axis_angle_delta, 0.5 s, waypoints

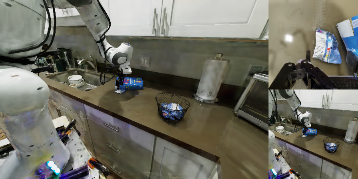R 548 249 60, -2 27 -96, 90 43 10, 68. Camera 49 -420 448, 63 63 -45, 71 -70 1

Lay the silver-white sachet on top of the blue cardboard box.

position: 0.1 1.0 -4.0; rotation: 0.61 0.23 0.76 5.2; gripper: 6.9
